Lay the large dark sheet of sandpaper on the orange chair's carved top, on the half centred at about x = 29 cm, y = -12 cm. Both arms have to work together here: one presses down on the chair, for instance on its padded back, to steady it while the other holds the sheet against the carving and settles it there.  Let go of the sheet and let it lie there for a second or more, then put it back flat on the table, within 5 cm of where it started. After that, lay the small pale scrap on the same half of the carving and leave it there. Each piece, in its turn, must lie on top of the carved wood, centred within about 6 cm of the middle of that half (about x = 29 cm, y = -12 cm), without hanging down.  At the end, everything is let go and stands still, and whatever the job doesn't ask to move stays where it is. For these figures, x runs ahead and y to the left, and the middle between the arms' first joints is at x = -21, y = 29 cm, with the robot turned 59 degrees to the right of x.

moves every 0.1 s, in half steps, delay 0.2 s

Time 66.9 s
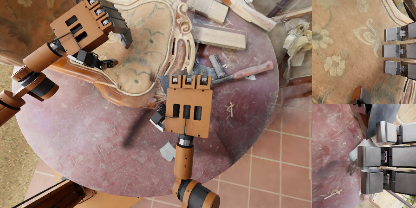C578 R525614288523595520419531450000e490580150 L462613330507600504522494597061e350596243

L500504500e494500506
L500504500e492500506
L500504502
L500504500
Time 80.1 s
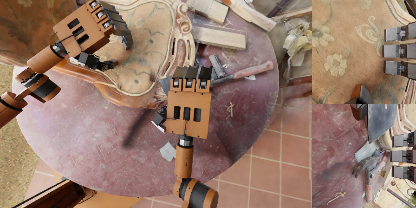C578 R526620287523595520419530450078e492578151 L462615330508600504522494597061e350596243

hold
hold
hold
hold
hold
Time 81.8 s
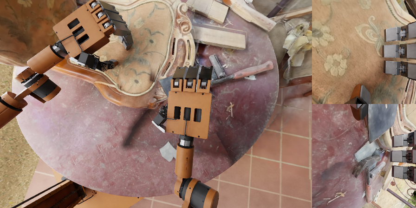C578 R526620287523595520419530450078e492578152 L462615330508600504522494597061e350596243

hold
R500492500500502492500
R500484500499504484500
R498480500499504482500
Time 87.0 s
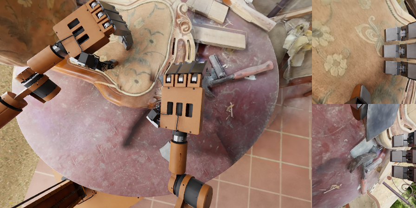C578 R526618290536592517422539451078e491578152 L462615330508600504522494597061e350596243

hold
hold
hold
R504500504496500500500
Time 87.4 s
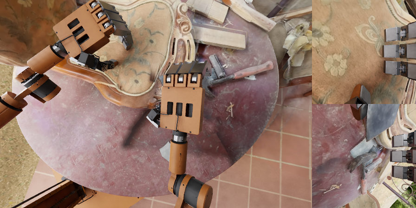C578 R526618290536592517422539451078e491578152 L462615330508600504522494597061e350596243

R505498510492500500500
R504498508
R504494506
R504490506
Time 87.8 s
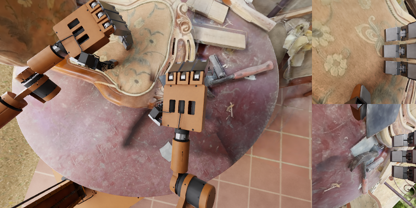C578 R527618291536592514422538451078e492577153 L462615330508600504522494597061e350596243

R502488502504500500500
R500484500506500500500
R500484500506500500493
R498486500506500498493
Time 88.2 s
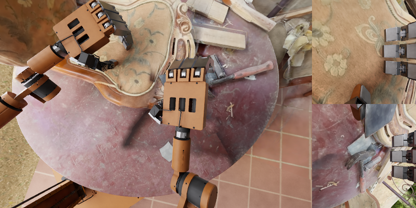C578 R527616292536592515422539451078e492576154 L462615330508600504522494597061e350596243

R498488500506500498496
R498488502506500500495
R500494500
hold
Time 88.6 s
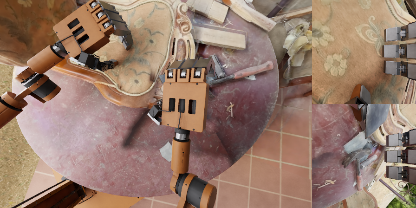C578 R527612292537591520423542453065e492577153 L462615330508600504522494597061e350596243

hold
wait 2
R498500500500500500491
R498500500500498500491
R498500498500498500492
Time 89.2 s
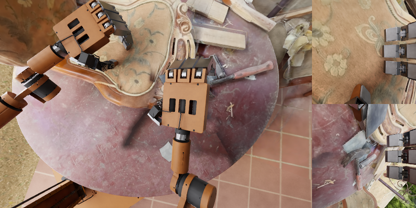C578 R527612292537591520422542453060e492577153 L462615330508600504522494597061e350596243

R496498498500500500490
R498500498500500500492
R498500498500500500490
R496500498500500500492
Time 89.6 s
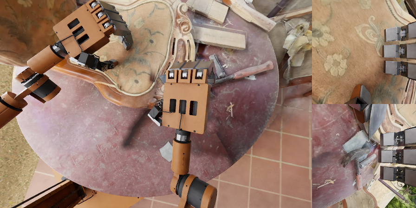C578 R527611292536591521422542453040e492577152 L462615330508600504522494597061e350596243

R496500500500500500489
R498500498500500500490
R498498498500500500488
R498500500500500500490
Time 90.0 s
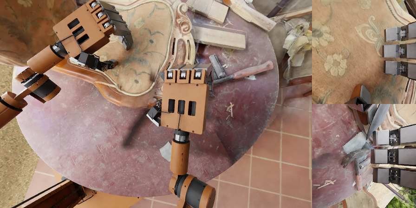C578 R526611291536591521422542453019e492578152 L462615330508600504522494597061e350596243

R498502500500500500488
R500500500
hold
hold
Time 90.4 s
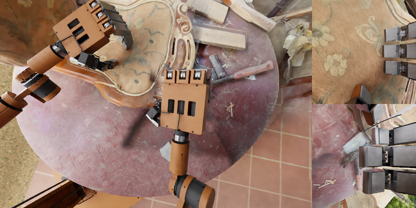C578 R526611291536591521422542453000e491579151 L462615330508600504522494597061e350596243

hold
hold
hold
hold
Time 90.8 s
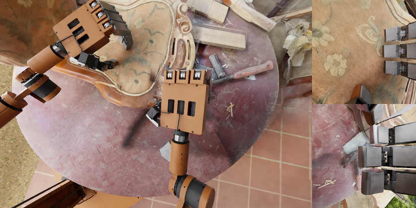C578 R526611291536591521422542453000e491579151 L462615330508600504522494597061e350596243

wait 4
R500494496 L500494500
R501488490 L500486500
R501480478502500498500 L504478500
R504470468504500496500 L510474501
R504482466 L510482501
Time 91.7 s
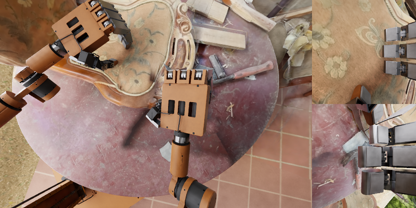C578 R526609290537590522422543453000e492581148 L462614331507600504521494598061e350596244

R502498470 L508488500
R500502472 L508490498
R500502472500500498500 L508490498
R498500472 L510490501
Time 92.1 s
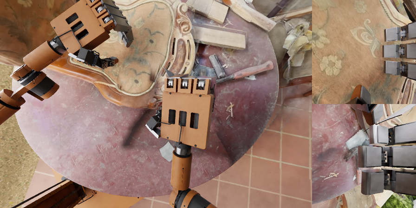C578 R526605283538590523423544454000e494586140 L463611331507600504521495598061e349596246

R499500484 L506494500
R499502484 L504496500
R497502476 L504496498
R498502472500500498500 L504496498
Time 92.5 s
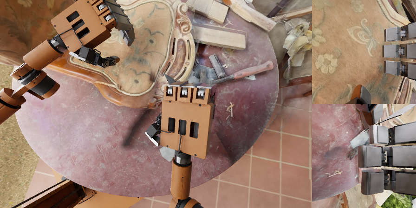C578 R526605279539589523423545454000e494589134 L465610331507600504521495598061e349597247

R498502472 L504496500
R496502472 L506496500
R498502472498500498500 L506496500
R499500478 L504496500
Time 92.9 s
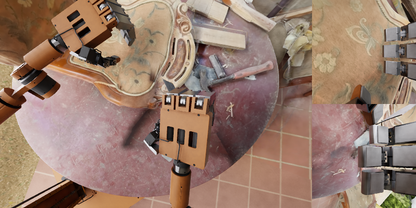C578 R525605273539589524424546454000e495591128 L466609331507600504521495598061e349597248

R497500478
R495502474
R496502472
R496502472500498498500
